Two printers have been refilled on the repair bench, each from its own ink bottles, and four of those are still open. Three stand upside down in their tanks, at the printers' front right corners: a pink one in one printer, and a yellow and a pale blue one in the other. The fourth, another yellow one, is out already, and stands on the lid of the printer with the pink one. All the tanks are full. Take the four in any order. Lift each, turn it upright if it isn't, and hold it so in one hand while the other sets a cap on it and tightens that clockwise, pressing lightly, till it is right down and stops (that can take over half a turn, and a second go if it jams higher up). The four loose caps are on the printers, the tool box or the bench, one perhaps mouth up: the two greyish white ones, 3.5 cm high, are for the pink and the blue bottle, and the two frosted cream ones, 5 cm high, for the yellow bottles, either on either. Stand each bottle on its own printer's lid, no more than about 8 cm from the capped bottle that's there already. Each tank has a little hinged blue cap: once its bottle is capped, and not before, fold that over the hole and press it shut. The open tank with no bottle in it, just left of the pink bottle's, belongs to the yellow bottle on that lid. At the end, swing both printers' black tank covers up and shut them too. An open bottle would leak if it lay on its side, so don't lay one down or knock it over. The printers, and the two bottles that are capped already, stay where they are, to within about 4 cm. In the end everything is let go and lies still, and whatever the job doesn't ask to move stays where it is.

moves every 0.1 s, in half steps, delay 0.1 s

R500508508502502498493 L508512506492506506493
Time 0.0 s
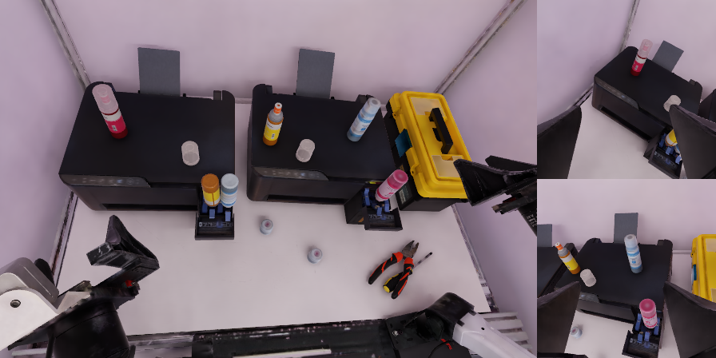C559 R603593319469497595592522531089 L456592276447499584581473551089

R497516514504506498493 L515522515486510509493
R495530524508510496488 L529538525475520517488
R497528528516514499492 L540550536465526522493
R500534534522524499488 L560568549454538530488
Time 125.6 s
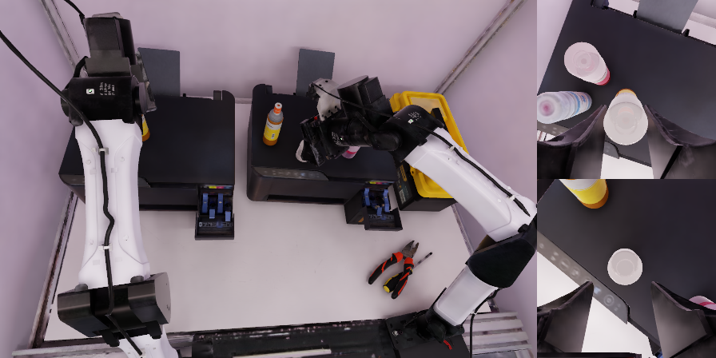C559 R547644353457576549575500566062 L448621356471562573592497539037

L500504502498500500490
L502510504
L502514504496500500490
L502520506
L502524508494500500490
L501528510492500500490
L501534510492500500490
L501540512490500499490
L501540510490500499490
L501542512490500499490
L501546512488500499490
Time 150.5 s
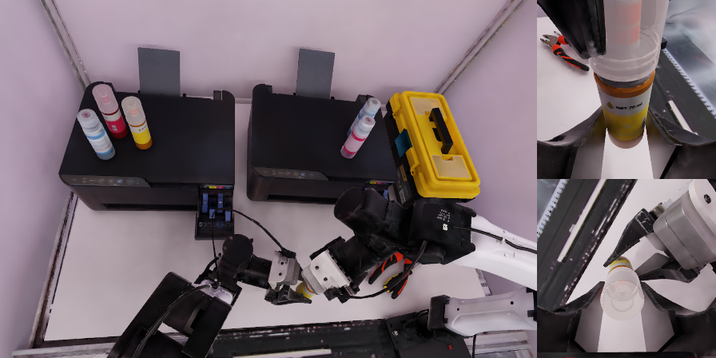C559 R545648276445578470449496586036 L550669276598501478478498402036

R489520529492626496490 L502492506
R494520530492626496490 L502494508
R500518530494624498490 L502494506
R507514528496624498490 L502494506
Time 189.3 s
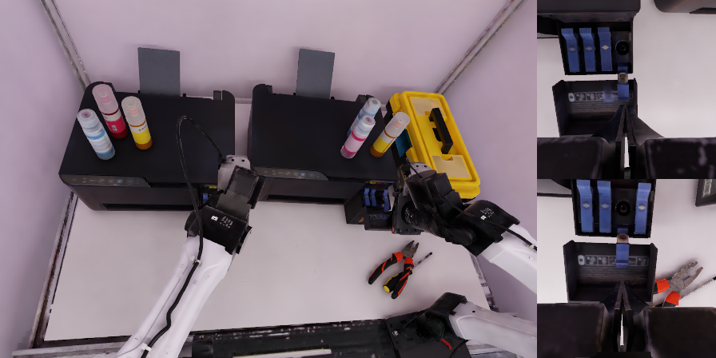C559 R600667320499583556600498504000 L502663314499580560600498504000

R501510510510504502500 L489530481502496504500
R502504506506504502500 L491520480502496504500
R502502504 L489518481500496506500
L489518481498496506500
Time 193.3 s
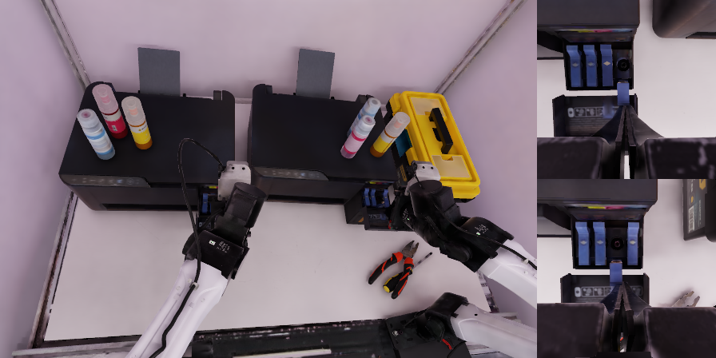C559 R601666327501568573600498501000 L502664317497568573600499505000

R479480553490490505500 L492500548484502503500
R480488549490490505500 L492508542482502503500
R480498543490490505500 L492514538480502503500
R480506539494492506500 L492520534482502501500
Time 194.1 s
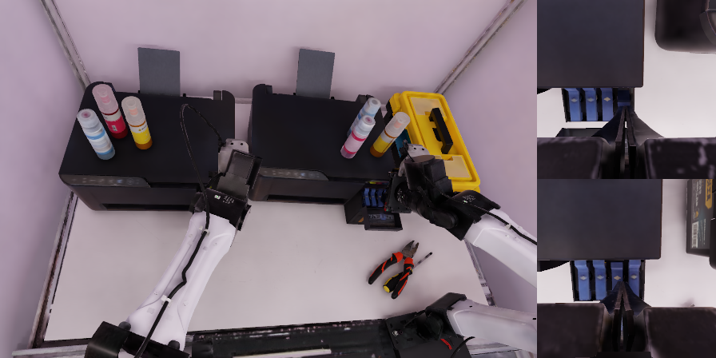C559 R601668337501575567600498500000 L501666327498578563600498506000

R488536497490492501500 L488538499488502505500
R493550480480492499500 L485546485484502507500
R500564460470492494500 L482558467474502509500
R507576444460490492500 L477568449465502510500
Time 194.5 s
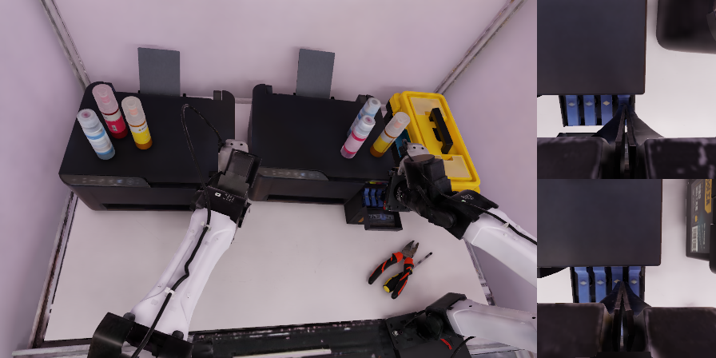C559 R601668338501574567600498500000 L501668328498579562600498506000

R514588429452490490500 L473580435457504512500
R520600413445490485500 L470590422451504514500
R521606405441490485500 L468596414445504515500
R525612397437490483500 L467606404441504517500
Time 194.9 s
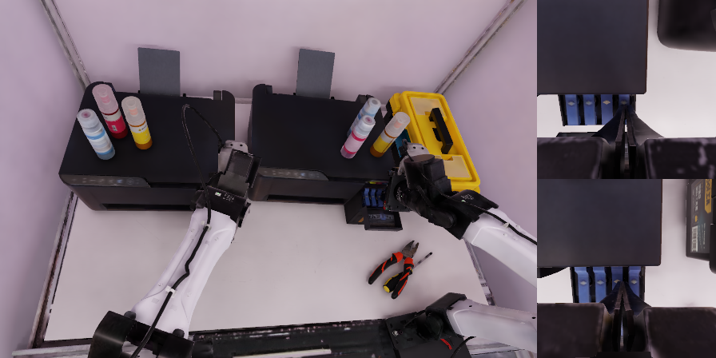C559 R601668338501574567600498500000 L501668327498579561600498506000

R525610397437490483500 L467608402439504517500
R527610395437490483500 L467610402439504517500
R523602405441490483500 L466604410443504517500
R520596415445490485500 L470598418447504515500
R516580429453492488500 L473582433455502514500
R509564444460492490500 L475568447463502512500
R502542462472492495500 L480544467475502511500
R495520482484494499500 L485520487486500507500
R491502486488494499500 L486498493492500508500
R489486489494496502500 L490478499498500506500
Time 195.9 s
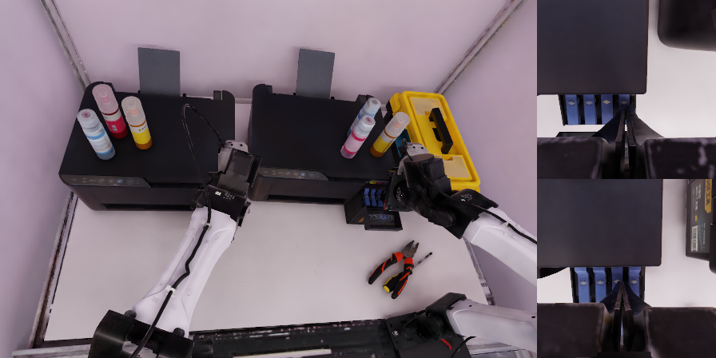C559 R601668338502574567600498500000 L501669327497580560600499506000

R489470471488494501500 L491460486
R492454456486496501500 L491442476498500502500
R487444435478496503500 L484436451492498502500
R482440419474496507500 L481434431486500501500
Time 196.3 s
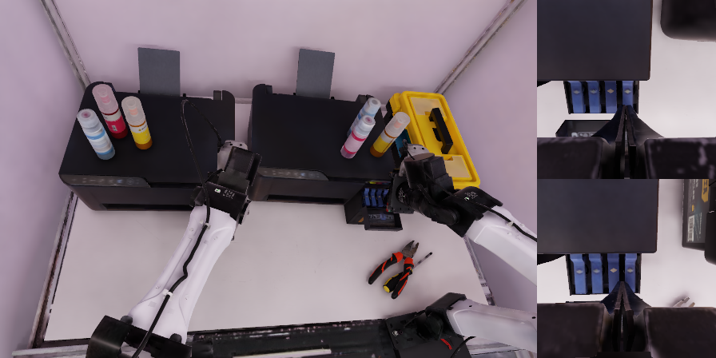C559 R602666334503578563600496501000 L500665324496582557600500506000

R480450419470498506500 L482448425482500499500
R480464419468498506500 L482468421478500499500
R481478441474498507500 L485482441484500499500
R482482461482498507500 L488486461490500499500
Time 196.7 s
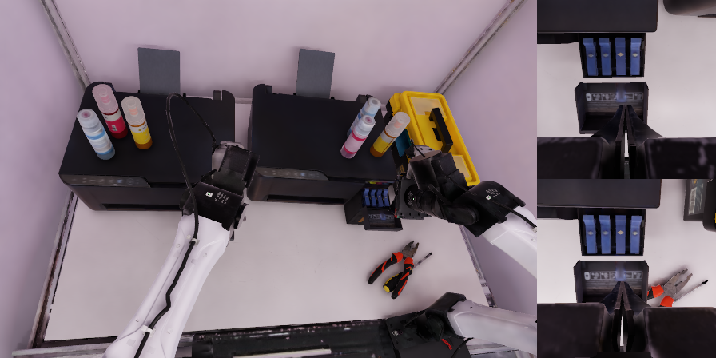C559 R600659325502584554600497502000 L498658315497585552600500506000

R483488479488498505500 L491486482
R483488489494498506500 L494488492
R482488495496496506500 L496490498
R482488499498496506500 L496490500
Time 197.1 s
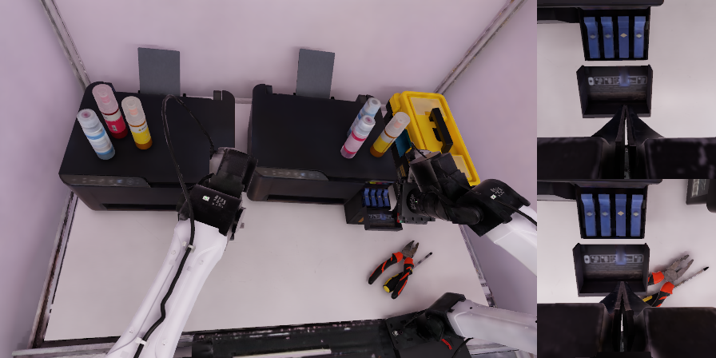C559 R600659321502587550600497501000 L497657311497587549600500505000

R482488501498496506500 L496490502
R482488501498496508500 L496488502
R484490501498498506500 L496488502
R488496499 L498490504
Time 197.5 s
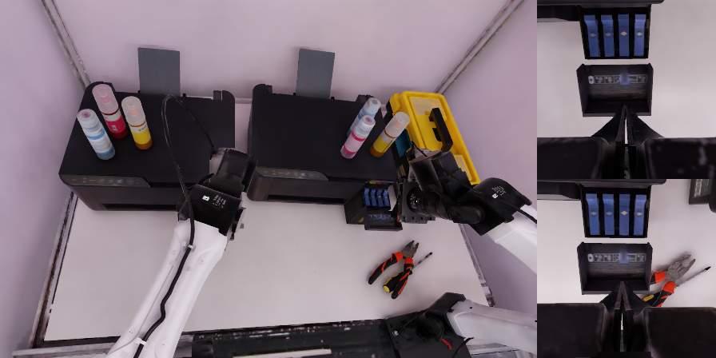C559 R599657321500587550600498502000 L497657311497587549600500505000

R494500498 L498494502
hold
hold
hold
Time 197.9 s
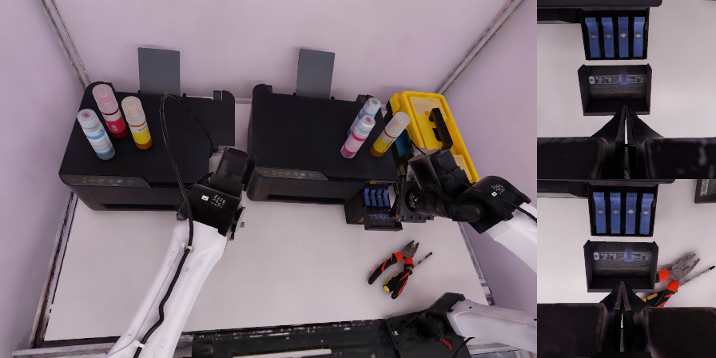C559 R598657321499588548600500503000 L497656311498587550600500505000

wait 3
R500500496508502500514 L498502496504498502514
R499500488512502499507 L498504494510498502506
R499500474524504499507 L495502484518498503507
R506504464532506498500 L491508474524496503500
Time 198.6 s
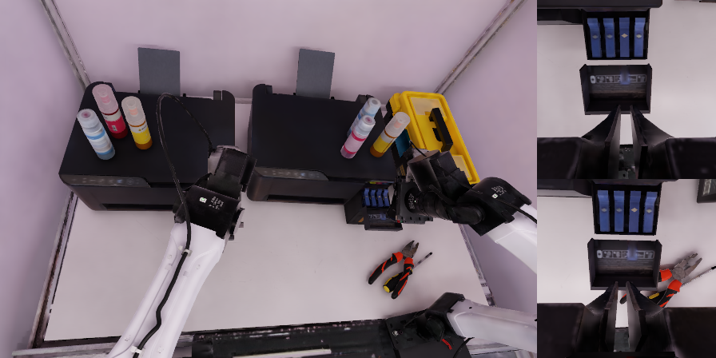C559 R596657320498587550600500503008 L497655311498585552600499506007

R512512461546510498500 L492512468532496504505
R514516465556514501500 L496512468542496504500
R513530477564518503500 L499522474550496505500
R515536487566520505500 L499528482558494505500
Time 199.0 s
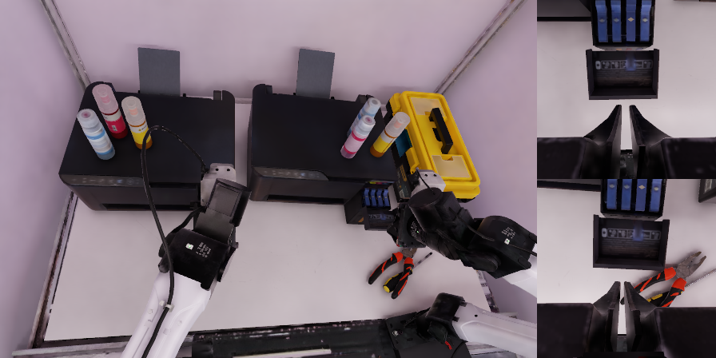C559 R596659310496576565600500507005 L495656303498577564600498505007

R512546505562520509500 L500540492558492505500
R507550514556518511500 L500544500556492505500
R505554526550516511500 L501546514550492503500
R502554530546512508500 L503548524546492500500
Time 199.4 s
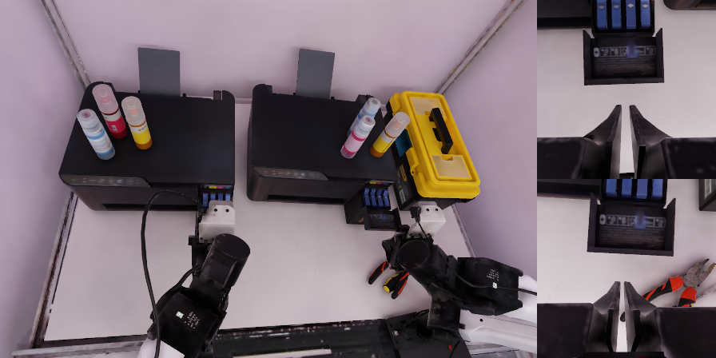C559 R596668306495559581600500507005 L495663297498560580600499504007

R502550536538510506500 L501550528540492500500
R502542538532506506500 L501550528536494502500
R500522542524504503500 L501540528528498501500
R502512546516500499500 L502530530522500501500
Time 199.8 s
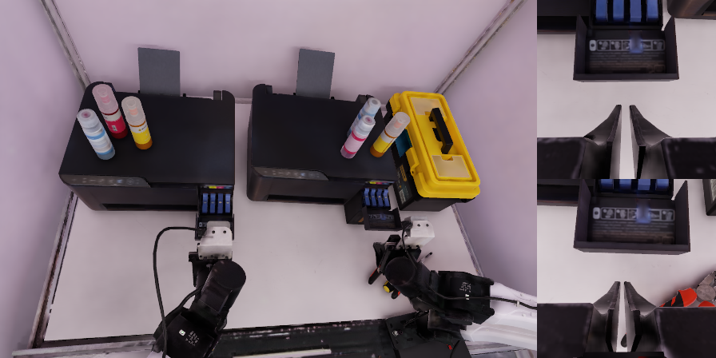C559 R596678309494548588600502506005 L495673298496547588600498506007

R506494546512502497500 L504510538518502501500
R508488538506500492500 L506500544514502503500
R511488523501498488500 L500506538504502506500
R515488513497498486500 L499510528496504508500
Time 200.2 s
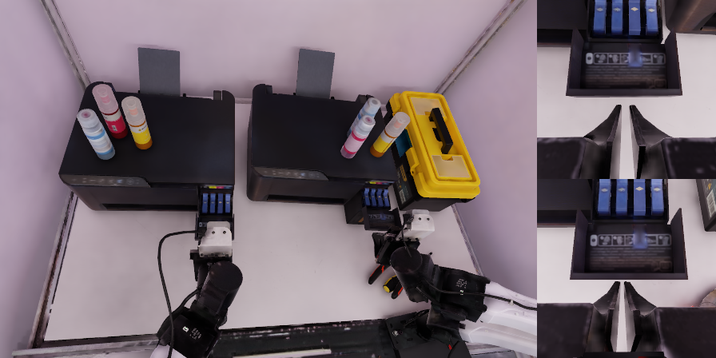C559 R596676315496543590600503503005 L495675303495541591600497506007

R511472513499498490500 L497496518496504506500
R509460512500498492500 L499478516498502506500
R509456514500498492500 L501466514
R507446520502500494500 L501464510498502506500
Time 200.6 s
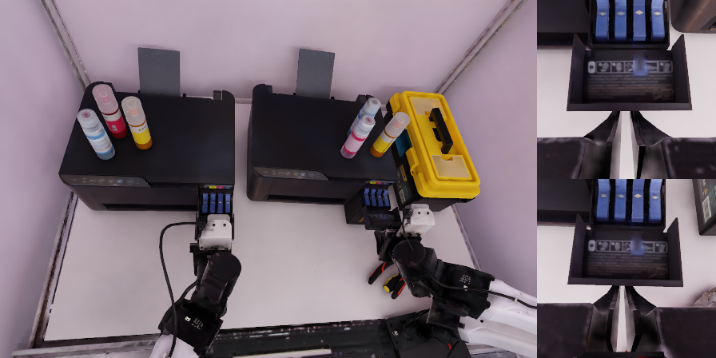C559 R597674316496546589600499505005 L494675305494544590600500506007

R507440526 L501454516
R505442528 L501444520
R504458530494498494500 L501444524502502500500
R504470534486496493500 L501450524
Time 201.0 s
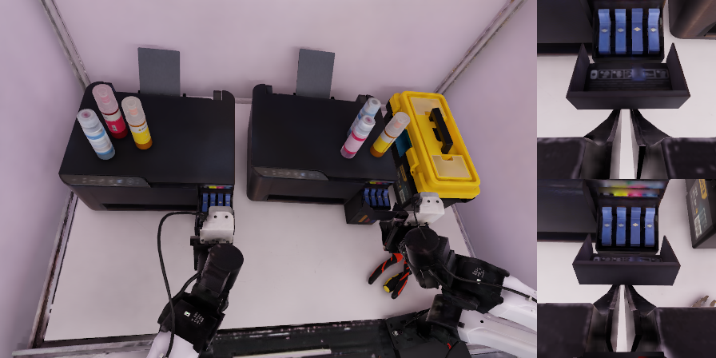C559 R596664319496544590600502503005 L494669307494545589600500506007

R504484538476494493500 L501462526494504502500
R500496536466492492500 L502474530488504501500
R498502534460490494500 L502488534478504503500
R496504532458490496500 L504498534470504502500
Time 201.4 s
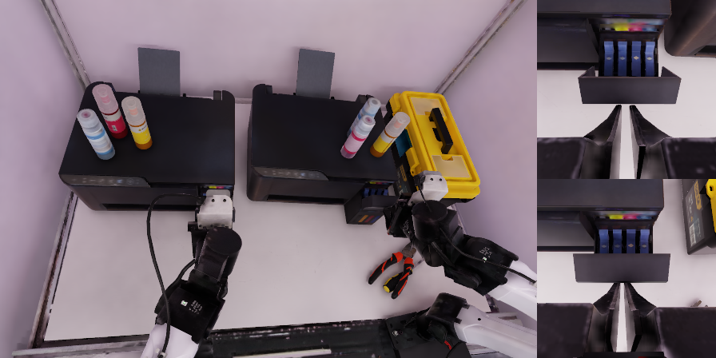C559 R597660326498554584600501501005 L493660311495545589600498507007

R496508530464490496500 L504506532462506502500
R497508528470492498500 L504512530458506500500
R497508528482492499500 L503516528460506500500
R498504532490494499500 L505520526464506500500
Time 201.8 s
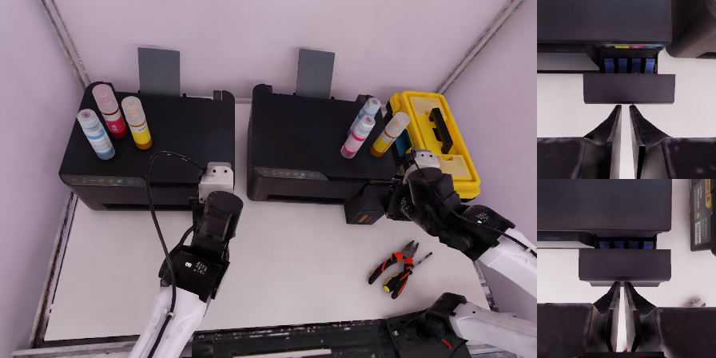C559 R596660332498568573600501502005 L493657318495558581600499507007

R503508528496496498500 L505524524470506500500
R505508528498498496500 L505522526476504501500
R507512522500500494500 L505520528484504501500
R509512520500502494500 L504516530492502502500
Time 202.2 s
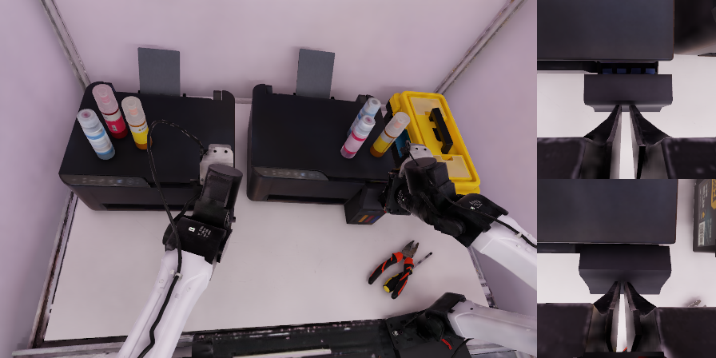C559 R597663334498572569600500502005 L493658322496568574600499507007

R507506518 L501522526
R507506518 L499528524496500504500
R507506518 L499530520496500504500
R507506518 L499530518496500504500
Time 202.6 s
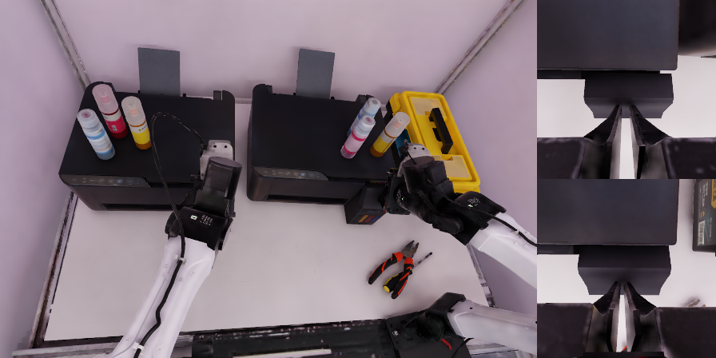C559 R597663334499573569600500502005 L493660324496570571600499507007

R507506518 L501522516
R507506518 L499514516
R507506518 L499516516
R507506518 L499516516
R507506518 L499514516
R507506518 L499514516
R507506518 L499516516
R507506518 L499514516
R508500508 L502508508498500502500
R506492500502500496500 L502502500
R509482486 L503490486496502504500
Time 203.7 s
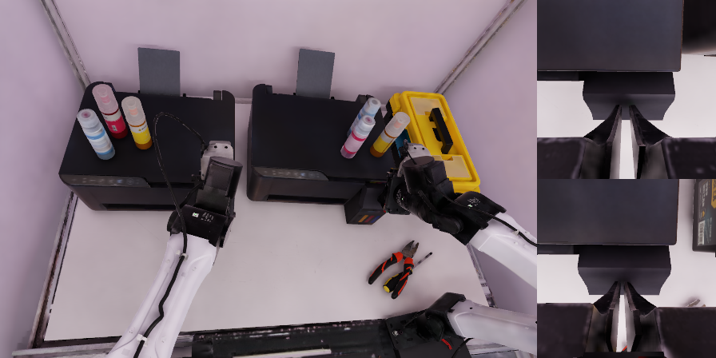C559 R597663334499573569600500502005 L493661325495571570600499507007

R509472474498500496500 L503478472
R512456457500502496513 L504462454496502504510
R513442445500502496513 L503446440498500504510
R515438437502504496527 L505436432500500502525
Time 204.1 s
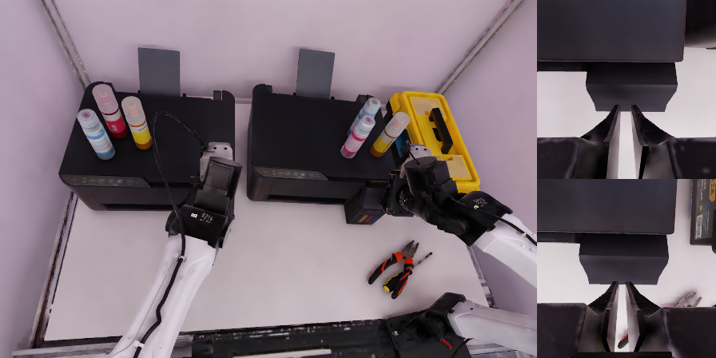C559 R597660331499574567600499503013 L492660321495573568600500507013

R521440435502506496518 L506436428500498502518
R521450443502508496530 L503448436498498502531
R520458453504508496519 L501458442498498502519
R516468469504506498530 L502470458500498502531
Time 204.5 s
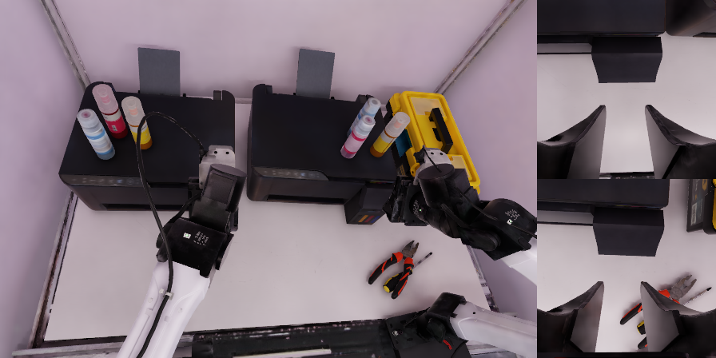C559 R596650322497573568600500505046 L494649313497571570600499506045

R511476481506504498518 L504480470502498502518
R512486493504504498512 L503488482502498502513
R510490499506504498500 L502492492
R512492503506504498500 L500494496
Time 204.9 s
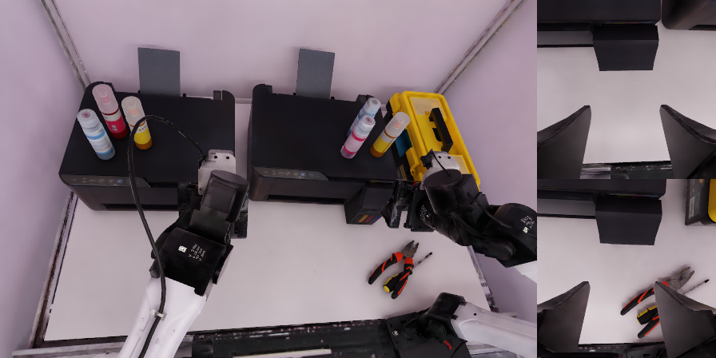C559 R596648318497573568600500505069 L494646309497571570600499505070

R510492502506504498500 L502494496
R510492502506504498500 L502494496
R510492504506504498500 L502494498
R508494502504504498500 L502494498
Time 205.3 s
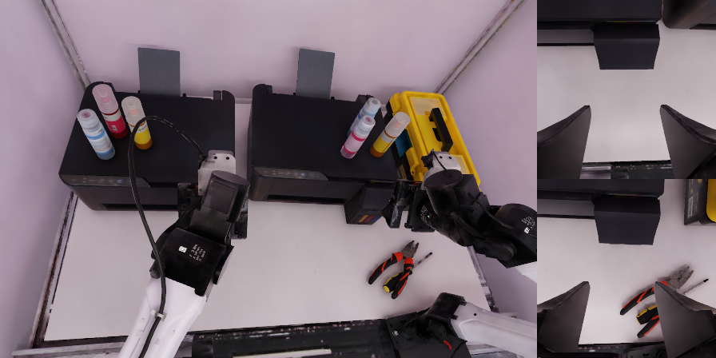C559 R597647318497573568600500504069 L494646309496571570600500506070

R506496502 L500494500
hold
hold
hold
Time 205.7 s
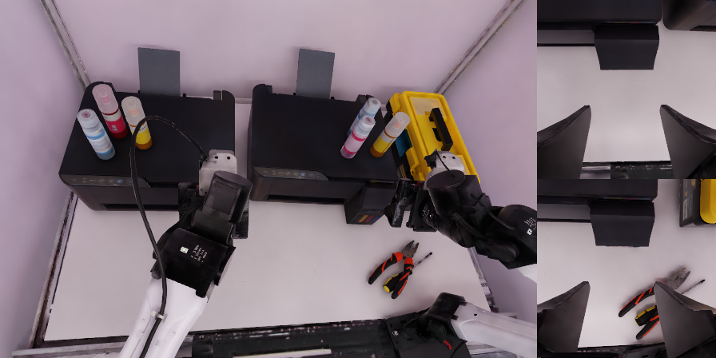C559 R598647318499572570600499503069 L494646309495571571600500507070

hold
hold
hold
hold
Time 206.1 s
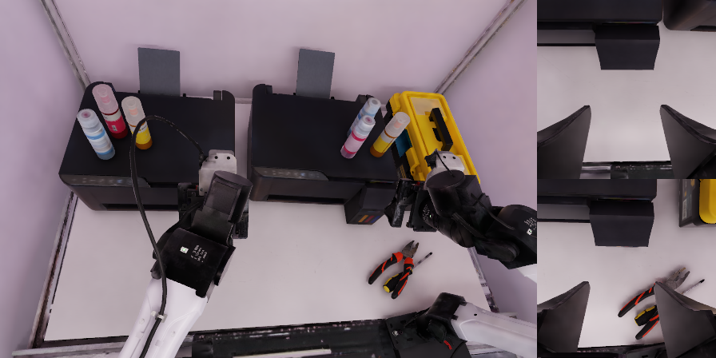C559 R598647318499572570600499502070 L494646309495571571600500507070

hold
hold
hold
hold
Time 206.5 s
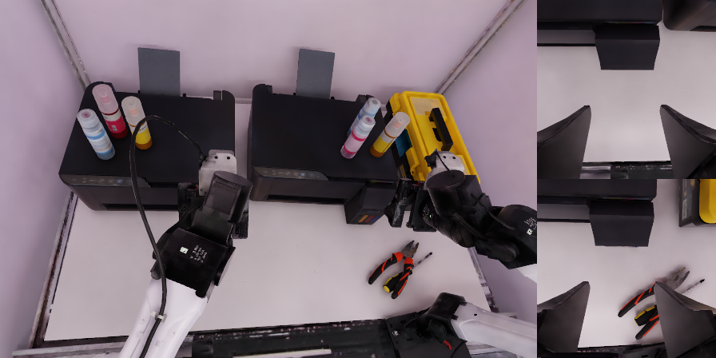C559 R598647318499572570600499502070 L494646309495571571600500507070

hold
hold
hold
hold
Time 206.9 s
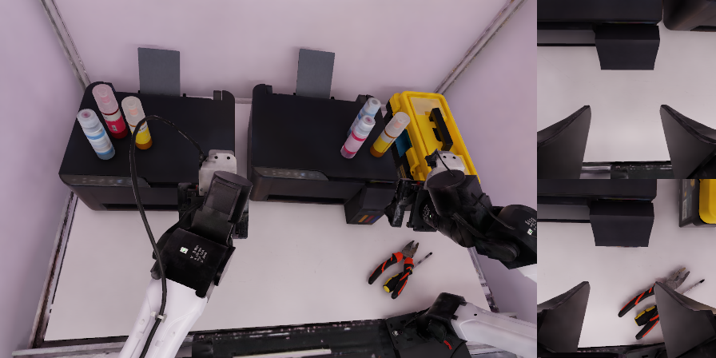C559 R598647319499572570600499502070 L494646309495571571600500507070

done
